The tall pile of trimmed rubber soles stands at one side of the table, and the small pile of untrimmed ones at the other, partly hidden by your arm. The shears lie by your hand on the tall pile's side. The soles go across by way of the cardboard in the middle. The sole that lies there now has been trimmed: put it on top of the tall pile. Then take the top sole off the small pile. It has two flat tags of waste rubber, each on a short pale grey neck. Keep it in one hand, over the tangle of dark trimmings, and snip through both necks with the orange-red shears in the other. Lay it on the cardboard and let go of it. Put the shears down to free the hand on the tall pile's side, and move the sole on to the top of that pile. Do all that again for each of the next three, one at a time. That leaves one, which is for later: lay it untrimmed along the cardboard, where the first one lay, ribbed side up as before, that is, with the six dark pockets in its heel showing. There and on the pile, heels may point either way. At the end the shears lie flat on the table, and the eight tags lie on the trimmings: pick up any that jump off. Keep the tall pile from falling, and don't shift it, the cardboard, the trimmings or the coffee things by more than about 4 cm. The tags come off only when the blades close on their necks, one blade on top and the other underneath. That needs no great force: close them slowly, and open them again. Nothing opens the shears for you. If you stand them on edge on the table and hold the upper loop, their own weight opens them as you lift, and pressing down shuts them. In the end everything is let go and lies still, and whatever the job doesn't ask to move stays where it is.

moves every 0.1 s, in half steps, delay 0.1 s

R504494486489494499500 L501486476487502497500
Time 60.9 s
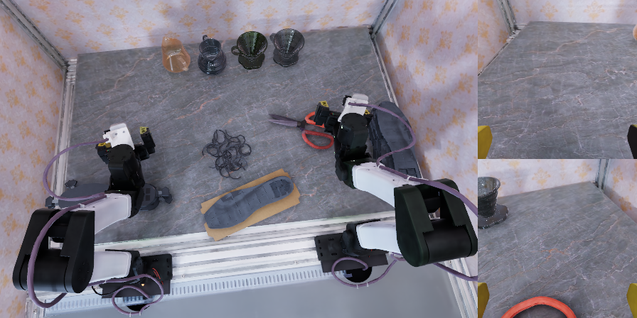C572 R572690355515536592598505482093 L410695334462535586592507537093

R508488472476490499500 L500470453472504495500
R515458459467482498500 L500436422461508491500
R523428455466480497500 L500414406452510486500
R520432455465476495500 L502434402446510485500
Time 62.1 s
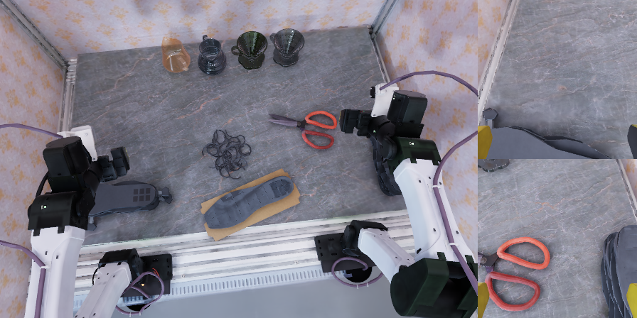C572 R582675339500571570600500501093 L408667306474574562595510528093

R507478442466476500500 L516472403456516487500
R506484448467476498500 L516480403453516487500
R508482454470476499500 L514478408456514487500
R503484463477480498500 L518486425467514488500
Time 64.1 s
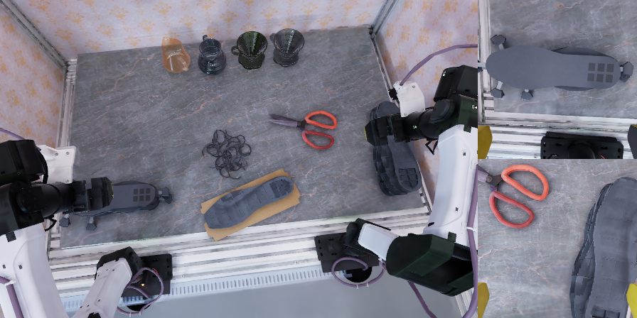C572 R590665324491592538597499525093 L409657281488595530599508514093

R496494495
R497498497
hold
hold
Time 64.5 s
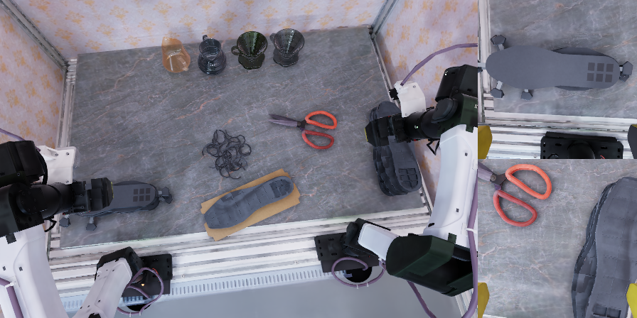C572 R589664324490592538597500525093 L409657281488594531599508514093

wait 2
R485506497497490500500
R471514493496482498500
R449524488492468496500
R432534484489458496500
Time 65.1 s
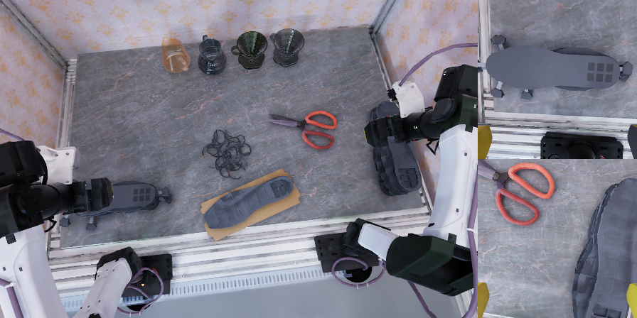C572 R588664324489592537596500530093 L409657281488594531599508514093

R424544477486452493500
R427548475486450493500
R429548474487450490500
R430546472488452489500
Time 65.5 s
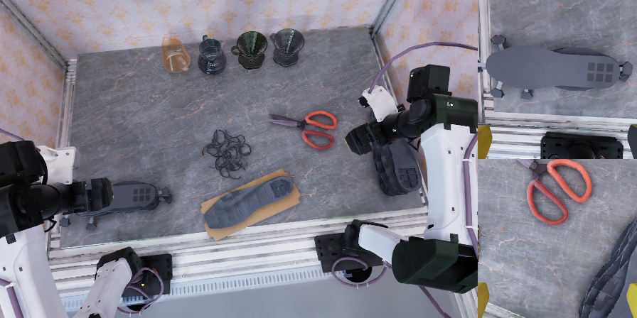C572 R575668323482594530585500553093 L409657281488594531599508514093

R427548472488452486500
R429550471490452485500
R432550471492452484500
R433552475492454484500
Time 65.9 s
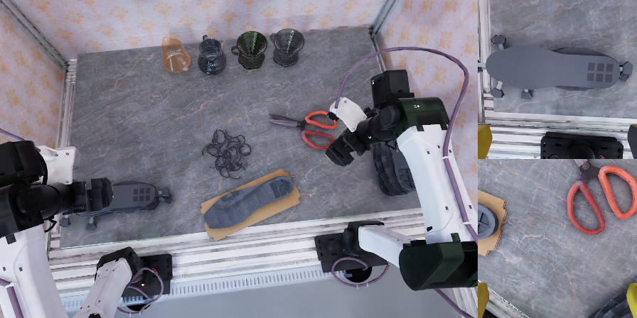C572 R561673318478596519567501574093 L409657281488594531599508514093

R435552479493454482500
R434552480496454483500
R438552476499454483500
R440550472500454482500
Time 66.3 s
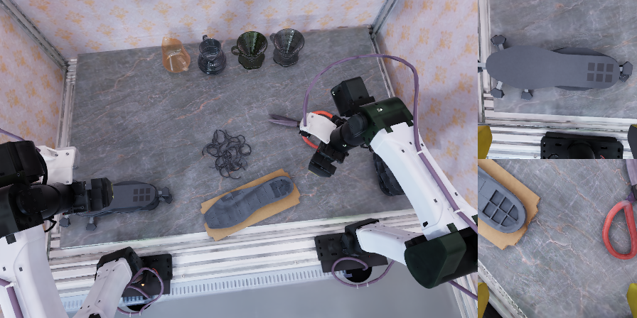C572 R548679313479597508544502590093 L409657281488594531599508514093

R443550466503454482500
R445552465503454482500
R446552464503454482500
R448552465503454482500
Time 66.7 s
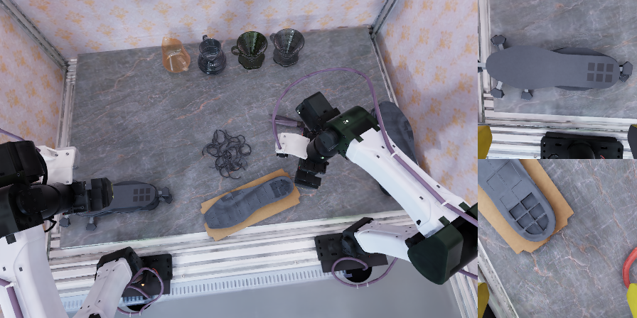C572 R537684306483599502519501598093 L409657281488594531599508514093

R445552468504454483500
R445552468506454482500
R443550472507452484500
R445548475507454484500
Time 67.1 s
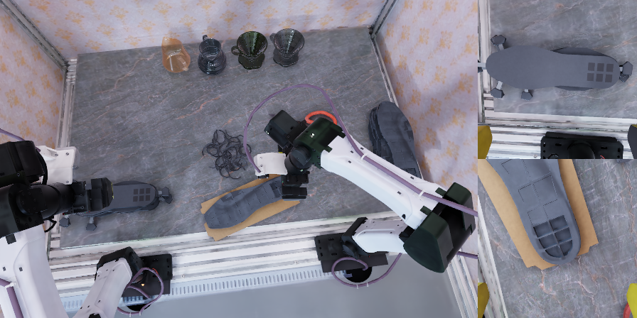C572 R527690299490599497493502600093 L409657281488594531599508514093

R463536490508468488500
R463528497511472491500
R464518501510474494500
R462518501510474494500
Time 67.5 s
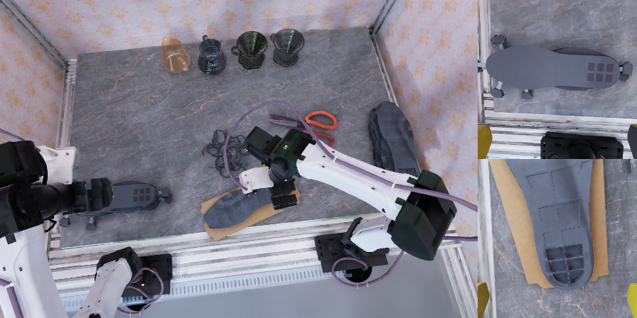C572 R520695295496600496475503597093 L409657281488594531599508514093

R466518500509476495500
R477514504509484495500
R480512504509486495500
R480510504510486497500
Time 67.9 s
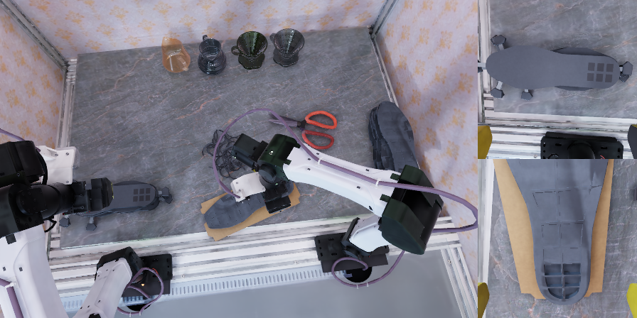C572 R515697293498600496465503594093 L409657281488594531599508514093

R481512503509486495500
R481514503509486495500
R481514503509486495500
R484512503507488496500
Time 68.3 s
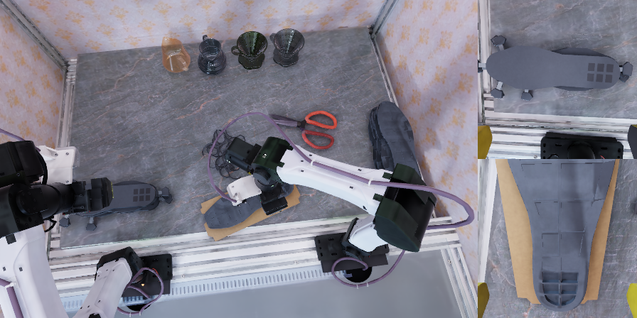C572 R513698292499600496459503591093 L409657281488594531599508514093

R488508505507492496500
R491506508509494498500
R494506508509496498500
R495508507509496498500
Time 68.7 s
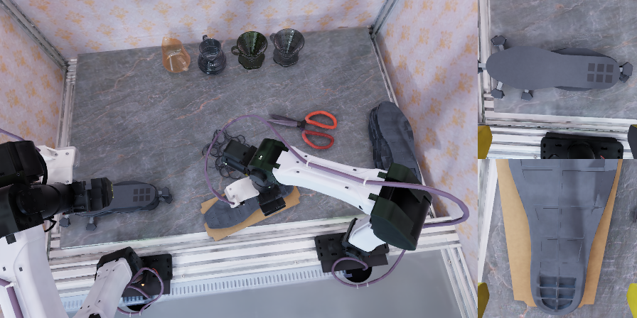C572 R512699292500600497457503590093 L409657281488594531599508514093

R495508507506496498500
R497508505506496498500
R498506504506498498500
R499504506
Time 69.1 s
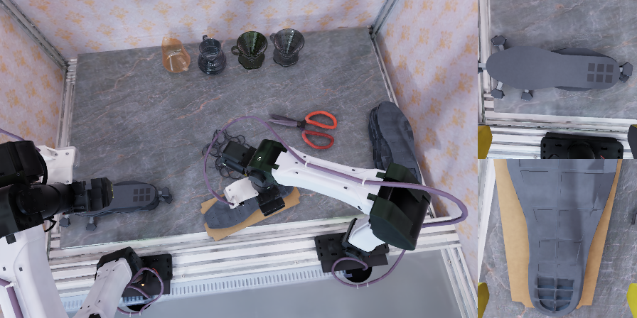C572 R511699292500600498455502590093 L409657281488594531599508514093

R500504503
R501504502
R503502500
R503502497
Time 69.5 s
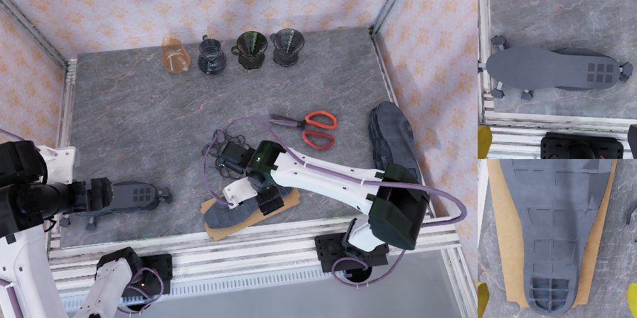C572 R511699293500600500455500589093 L409657281488594531599508514093

R503502497
R503502497
R503502497
R503502497
R503502497
hold
R491518505501502504500
R481534511506502510500
R487556506504504507500
R497568503503506503500
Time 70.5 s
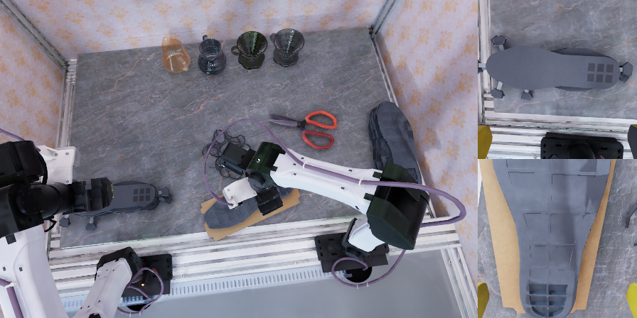C572 R510702293498600501455498589093 L409657281488594531599508514093

R500566500501506502500
R500558500500506500500
R496544501
R496536501
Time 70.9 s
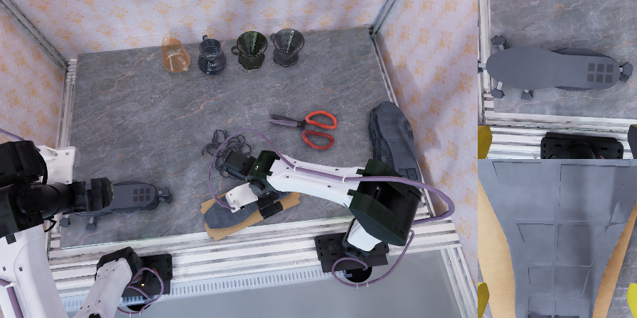C572 R512713292500600500456500590093 L409657281488594531599508514093

R500528500500504500500
R503524497
R502516499
R503510497
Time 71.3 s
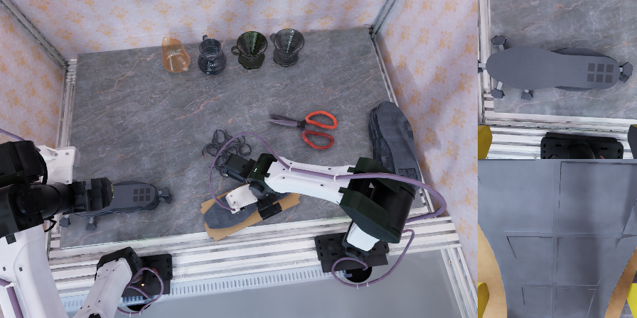C572 R512717292501600500456500590093 L409657281488594531599508514093

R500504500
R502504499
R503504497
R502504499
R502504499499504498460
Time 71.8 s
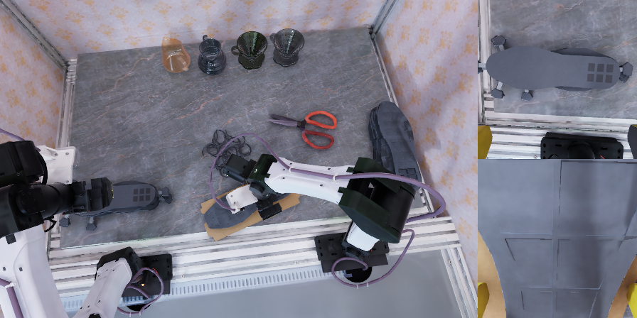C572 R512717292500600500457500590093 L409657281488594531599508514093

R502502499499502498460
R502502499500502500460
R502502499499500498460
R502502499499500498460
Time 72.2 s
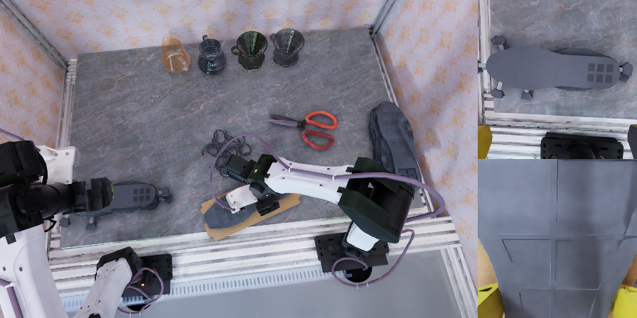C572 R512717292500600501457500591068 L409657281488594531599508514093

R502502499499500498460
R509500495497500497490
R515500490495500494490
R523488486494500490490
R531476482491500486490
R527448485493500488490
R521422488494500490490
R507406496499500498490
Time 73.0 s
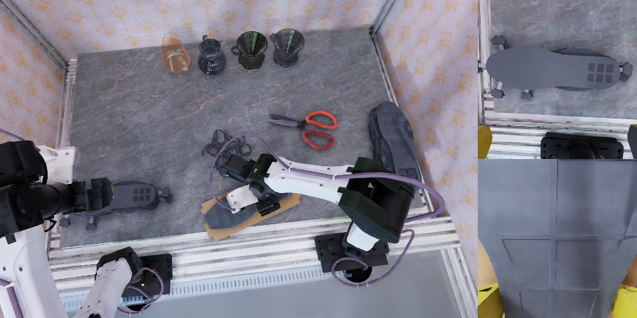C572 R513717292502600500458501591068 L409657281488594531599508514093

R485398507505500509490
R485416507506498510490
R493438504504498507490
R502458499
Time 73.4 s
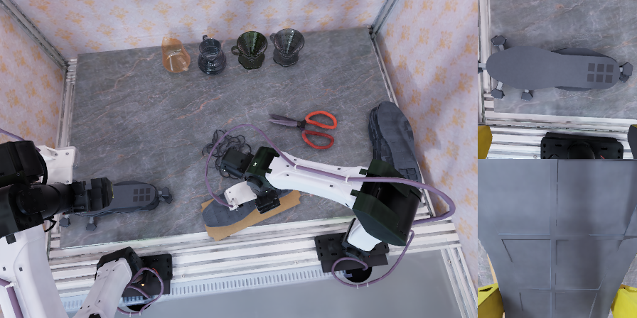C572 R511708292502600499458502591068 L409657281488594531599508514093

R504462499
R500462500
R498462501502498506490
R497466503502498506490
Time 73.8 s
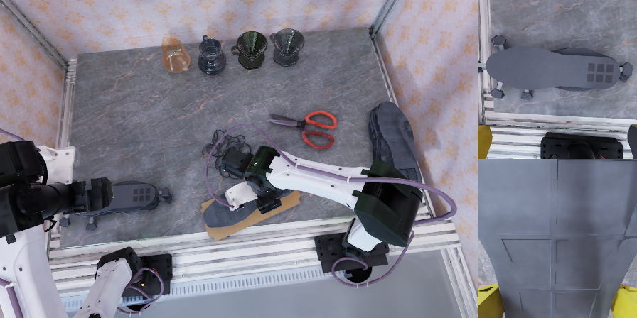C572 R512706292503600499458503591068 L409657281488594531599508514093

R497476503
R498490501
hold
hold
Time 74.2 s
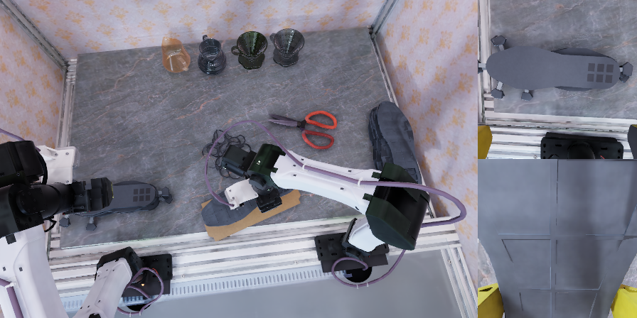C572 R512702292501600500458500591068 L409657281488594531599508514093

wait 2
R510496512499508498490
R523490525497520497490
R533480548497534497490
R537474566497546497490
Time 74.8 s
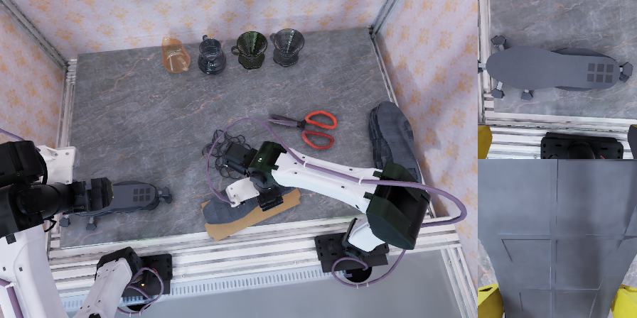C572 R514702294502600499462501592068 L409657281488594531599508514093

R539470572499552498490
R540474570497556497490
R532488541496540495490
R539494538495538494490
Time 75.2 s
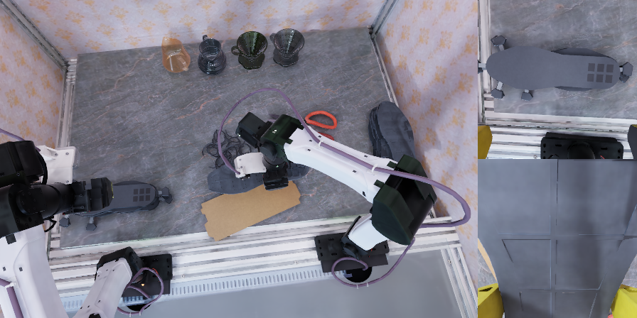C572 R519695307500600501485499599068 L409657281488594531599508514093

R550498539494538492490
R552498540493538495490
R559496549495542497490
R561496548495540497490
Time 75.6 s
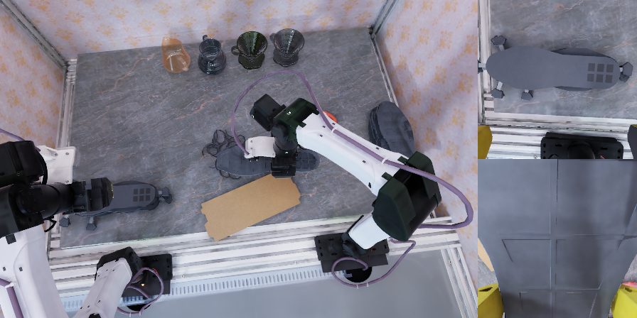C572 R526693314500600500502500600068 L409657281488594531599508514093

R558494545495538497490
R562494547496538498490
R564498546496538498490
R566502544495538497490
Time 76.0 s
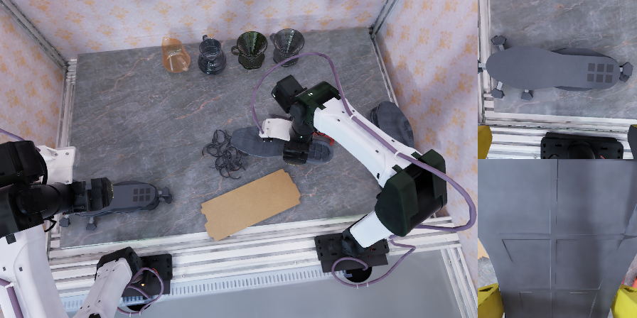C572 R537689323500600501521499598068 L409657281488594531599508514093

R570504538495538497490
R575506531493538498490
R583508527493538498490
R559508518493528498490
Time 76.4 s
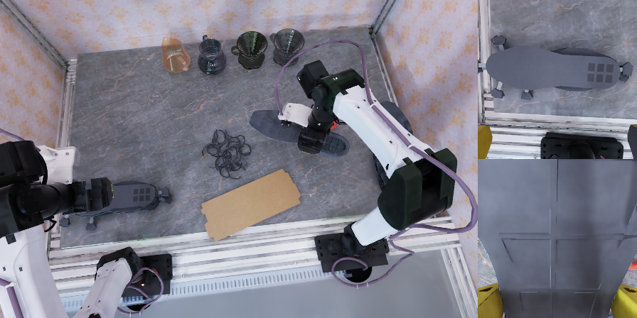C572 R549688329500600501539499592068 L409657281488594531599508514093

R557508518494526499490
R562508521494528499490
R576508525494532499490
R560510523496526498490
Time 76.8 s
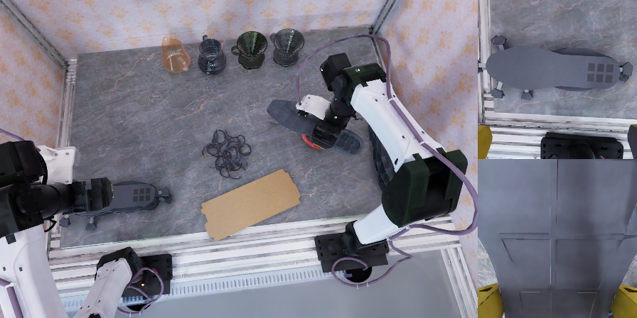C572 R560687332501600501552499585068 L409657281488594531599508514093

R561512517494526499490
R566514513494528499490
R579514517496532501490
R590516511496536501490
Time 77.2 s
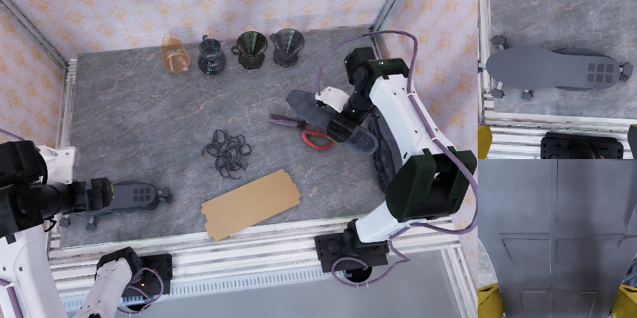C572 R571686335501600501564498577068 L409657281488594531599508514093

R586516504496536501490
R580518499496534501490
R578518497496536501490
R581520497496536501490
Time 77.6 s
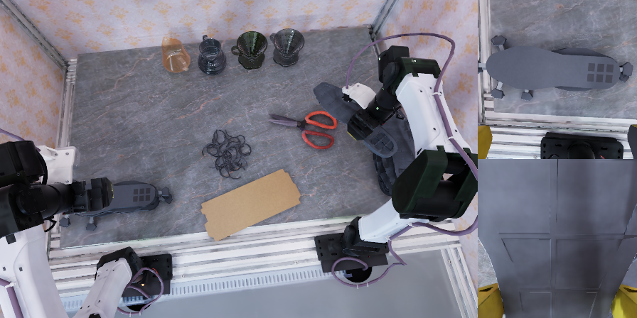C572 R586686335501600501577498563068 L409657281488594531599508514093

R578520497496536501490
R580520496496540501490
R582518492496544501490
R566518495497538503490
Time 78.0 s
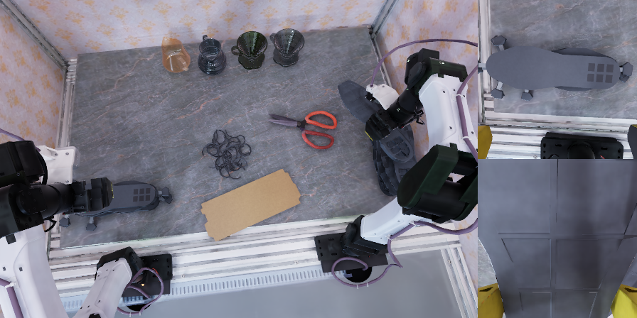C572 R599686333501600501588499548068 L409657281488594531599508514093

R569520492498542501490
R572520489500546500490
R556520495500536500490
R549524490503536500490
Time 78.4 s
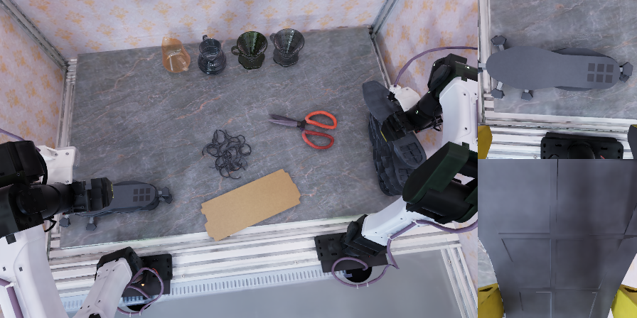C572 R610687330501600500595499530068 L409657281488594531599508514093

R542530488504534499490
R528540474503532500490
R515550459503528500490
R501548460503522500490
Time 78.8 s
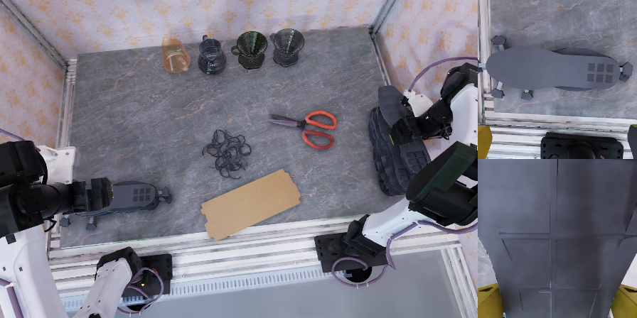C572 R615690325500600498599500517068 L409657281488594531599508514093

R498538473506516498490
R502532490507512496490
R503532497506510498490
R505526503506510498490
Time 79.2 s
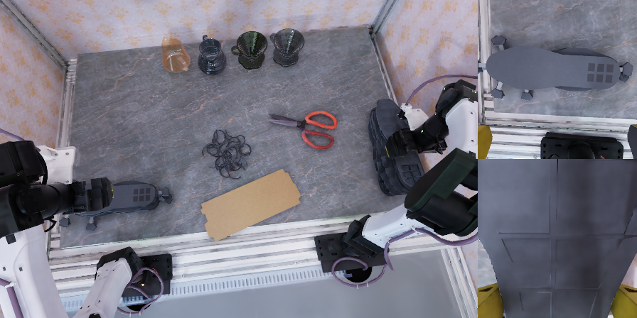C572 R613695319499600496599501512068 L409657281488594531599508514093

R507518505506510498490
R506514508506508498490
R507512505504508499490
R505512503504508499490
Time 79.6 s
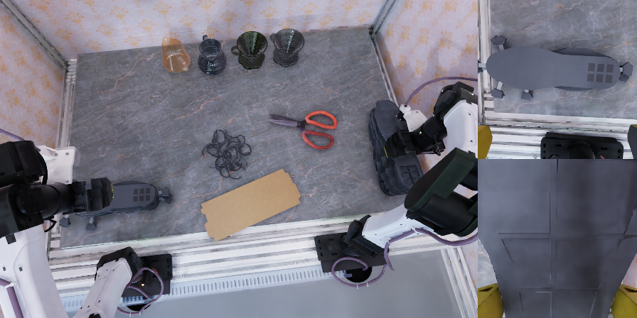C572 R613696319499600497599501512068 L409657281488594531599508514093

R505512503504508499490
R504512505504508499514
R501506504504504499514
R501504504502502499513
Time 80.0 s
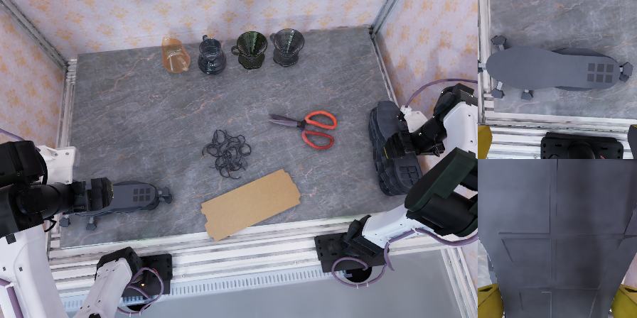C572 R614697319500600498600500509074 L409657281488594531599508514093

hold
hold
hold
R490494485493500504500
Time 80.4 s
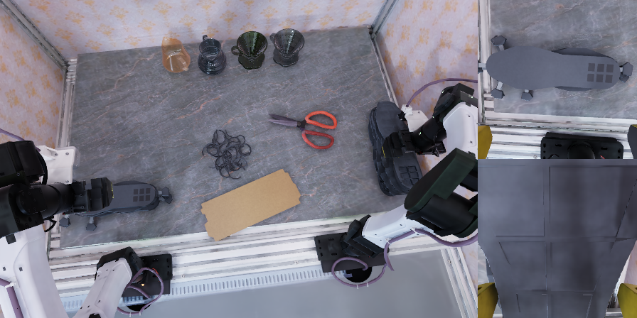C572 R614697319501600499600500508080 L409657281488594531599508514093

R483486473488500507500
R484462474488500507500
R486438477490498506500
R497418497498498501500
R506412510505498496500
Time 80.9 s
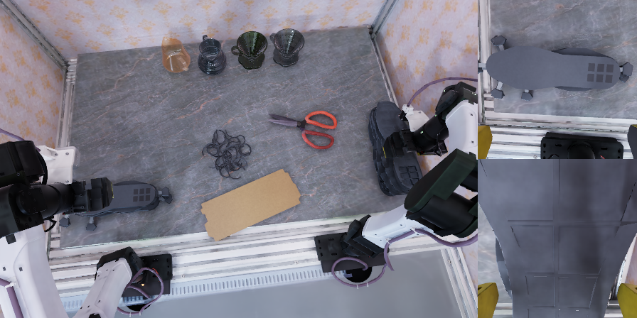C572 R614694318499600497600501507080 L409657281488594531599508514093

R501436502
R495464491
R490482485493498504500
R491486486493498504500
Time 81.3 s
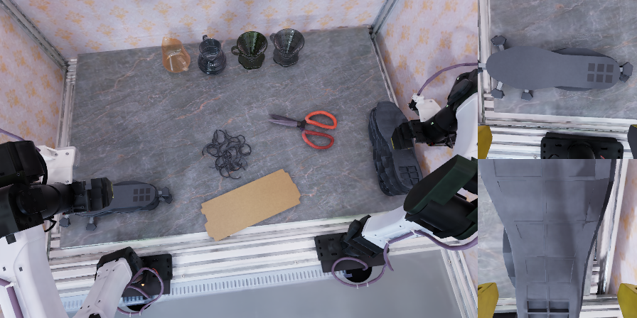C572 R615686321502600501600498507080 L409657281488594531599508514093

R493488488494498502500
R494486490
R496490493
R497492497
